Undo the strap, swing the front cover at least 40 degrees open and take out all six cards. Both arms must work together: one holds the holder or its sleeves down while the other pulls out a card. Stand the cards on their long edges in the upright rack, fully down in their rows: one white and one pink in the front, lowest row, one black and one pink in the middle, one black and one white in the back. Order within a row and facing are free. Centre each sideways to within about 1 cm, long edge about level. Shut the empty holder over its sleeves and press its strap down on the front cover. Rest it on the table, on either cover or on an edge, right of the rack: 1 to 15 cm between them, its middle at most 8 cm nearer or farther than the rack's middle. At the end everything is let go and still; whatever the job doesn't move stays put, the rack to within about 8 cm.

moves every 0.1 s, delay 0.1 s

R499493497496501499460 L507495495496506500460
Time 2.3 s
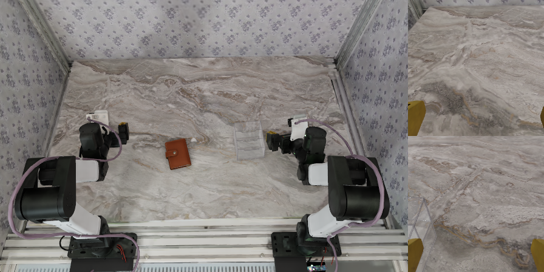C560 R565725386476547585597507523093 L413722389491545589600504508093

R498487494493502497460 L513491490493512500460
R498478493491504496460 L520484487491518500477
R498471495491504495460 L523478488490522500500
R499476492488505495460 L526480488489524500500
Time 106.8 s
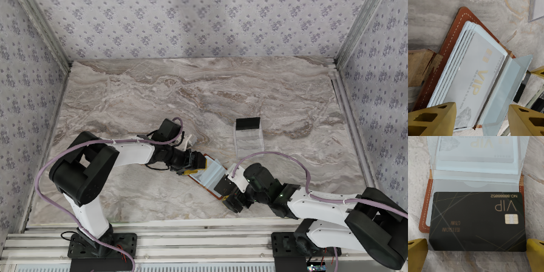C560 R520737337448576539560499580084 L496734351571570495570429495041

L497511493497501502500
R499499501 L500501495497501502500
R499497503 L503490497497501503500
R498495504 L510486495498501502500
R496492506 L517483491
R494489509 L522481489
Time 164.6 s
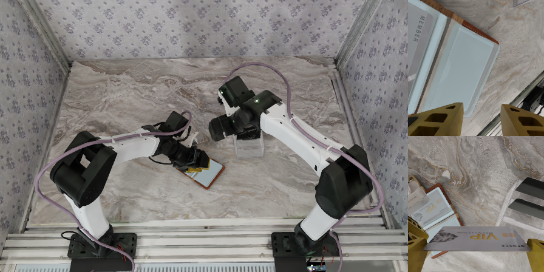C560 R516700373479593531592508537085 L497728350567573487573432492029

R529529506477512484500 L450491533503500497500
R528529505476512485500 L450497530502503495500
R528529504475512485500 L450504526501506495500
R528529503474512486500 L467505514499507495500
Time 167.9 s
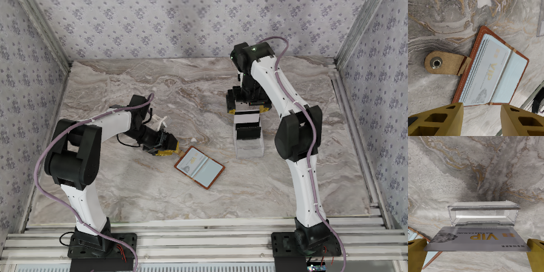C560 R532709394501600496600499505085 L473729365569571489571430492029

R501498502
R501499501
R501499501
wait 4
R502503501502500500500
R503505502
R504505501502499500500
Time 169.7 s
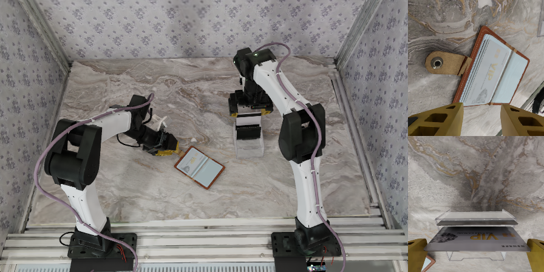C560 R535715395502600498600498506085 L473729365569571489571430491029

R499494499
R499494499
R499494499
R499494499
R499495499
R499497499
hold
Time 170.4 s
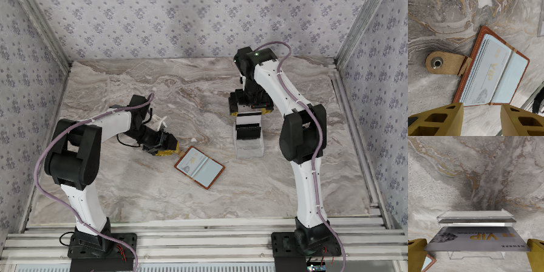C560 R535713395501600499600499506085 L473729365569571489571430491029

hold
hold
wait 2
R499505499
R498508499
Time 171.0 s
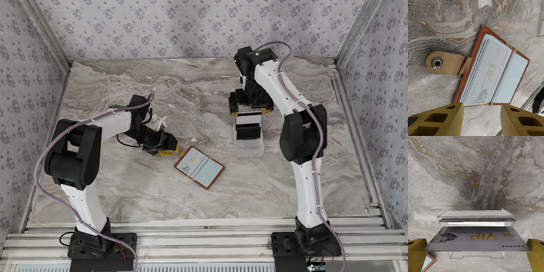C560 R535713395501600500600499506085 L473729365569571489571430491029

R499509499
R499507500
R498506501
R498504501
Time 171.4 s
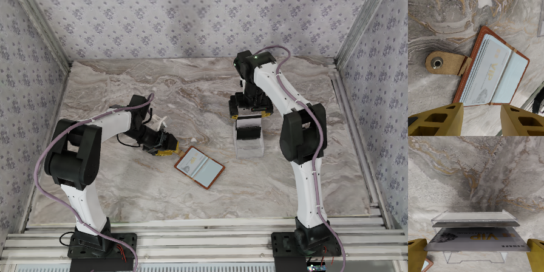C560 R535717394502600498600498506085 L473729365569571489571430491029

R498504501
R498504500
R498505500
R497505501
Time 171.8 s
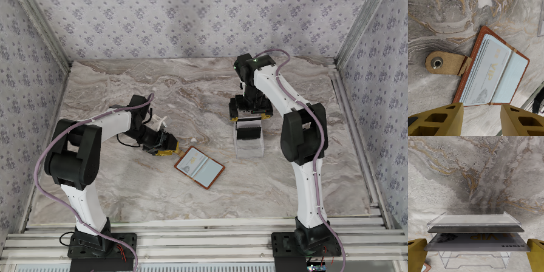C560 R535719394502600498600498506085 L473729365569571489571430491029

R497504501
R497502501
R497501501
R497500501
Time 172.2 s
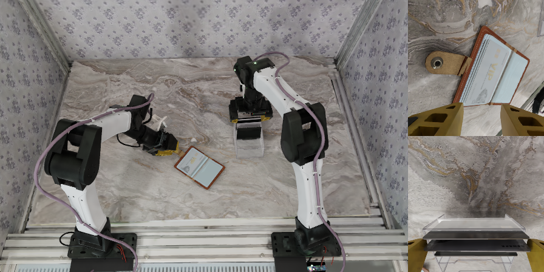C560 R536722394502600498600498506085 L473729365569571489571430491029

R497500501
R497499501
R497498500
R497497500
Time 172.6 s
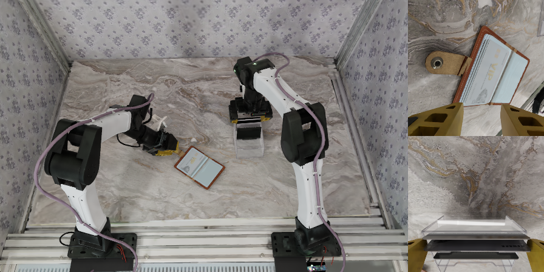C560 R536722394502600498600498506085 L473729365569571489571430491029

R497497500
R497498500
R498498500
hold
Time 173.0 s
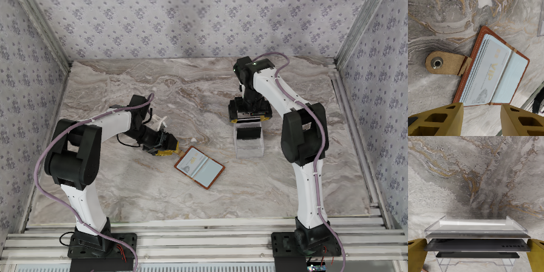C560 R535722394501600499600499507085 L473729365569571489571430491029

hold
hold
R500500500500500500514
R500500500500500500506
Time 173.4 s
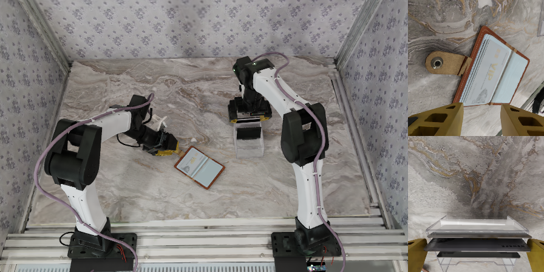C560 R535722394501600499600499507086 L473729365569571489571430491029

hold
hold
hold
hold
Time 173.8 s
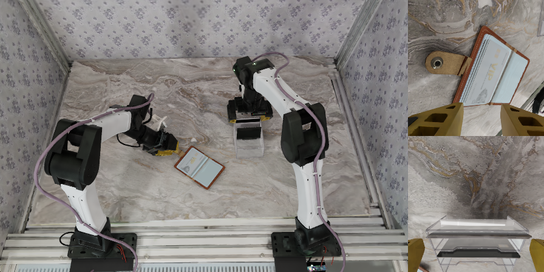C560 R535722394501600499600499507091 L473729365569571489571430491029

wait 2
R499491500
R498482500501499500500
R488475495505491501500
R479471489508484502500
R474480477511481503500
R474492472512481504500
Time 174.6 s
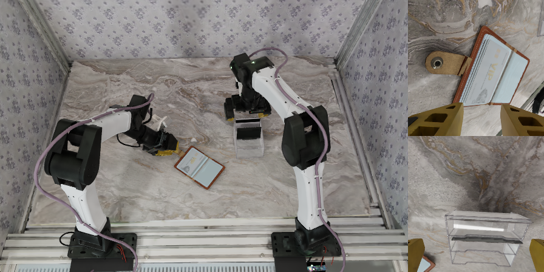C560 R531715392499600505599500514091 L473729365569571489571430491029

R476503473513482505500 L498500499500498500500
R474506480514483506500 L496500499500497500500
R471506485516483507500 L496500499500497500500
R469504485517483507500 L497499500
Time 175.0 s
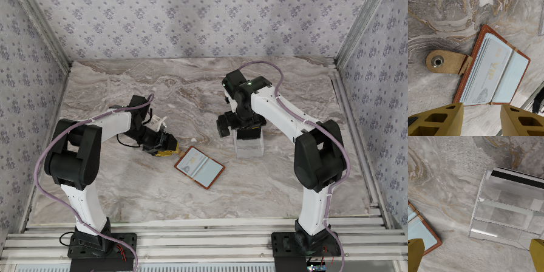C560 R524714378494599514595501532091 L473729364569572488571430492029

R469503484518483508500 L498498502
R469502484518484508500 L498497502
R468502487518484508500 L498497502
R467504489518484508500 L498497502
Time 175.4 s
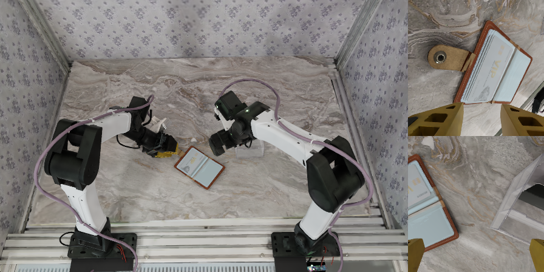C560 R517716367485596525588501548091 L472730364569572488571430494029

R466510493517482510500 L499496503
R465516496516479511500 L500497503
R462521501515477512500
R457524504515474514500
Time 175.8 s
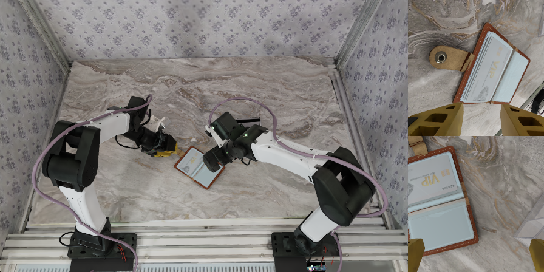C560 R510722360475591533578499562091 L472729364569571490571430494029

R456522505512479513500
R458523504508484511500
R461524502505489508500
R466526499503492506500
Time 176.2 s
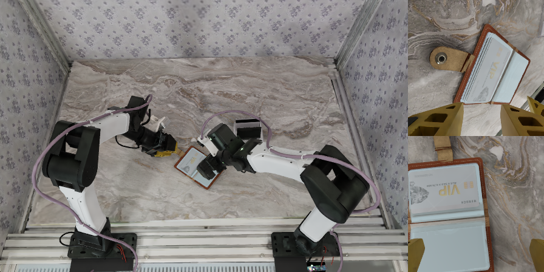C560 R502729360463585536567498574091 L472729364569572490571430494029

R475520499501495505500
R484514501501496504500
R490508503500498503500
R492508502500498503500
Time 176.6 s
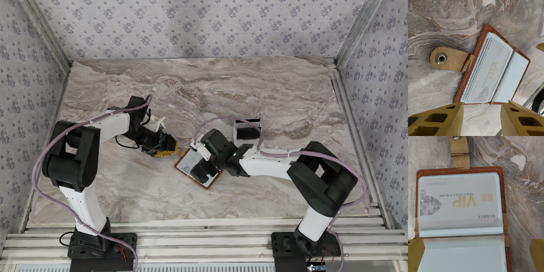C560 R497732359459583537564498577091 L472729364569572490571430494029

R493509501
R493509501
R495509500
R497507498
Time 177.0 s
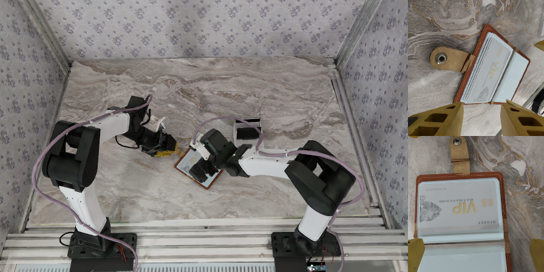C560 R496733360457582537564498577091 L472729364569572490571430494029

R498503499
hold
hold
hold
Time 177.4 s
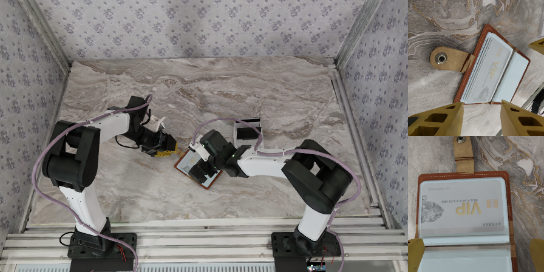C560 R495734360456582536563500578091 L472729364569572490571430494029

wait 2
R497502499500499499500
R494503499500498499500
R493503500
R490501501501497500500
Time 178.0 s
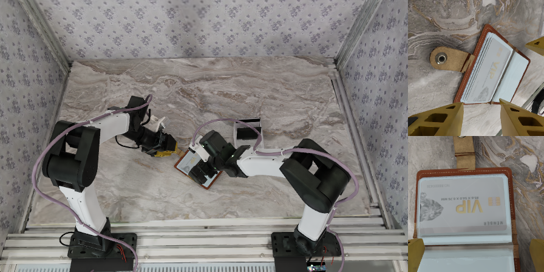C560 R495736359457583535563500578091 L472729364569572490571430494029

R486497501501497501500
R486494502502497502500
R486493503502498503500
R487493503502499503500
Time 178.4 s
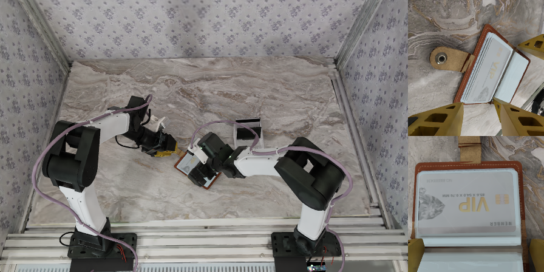C560 R494739358458584533561500579091 L472729364569572490571430494029

R489493503502499502500
R489492503
R490491504502500502500
R491491504
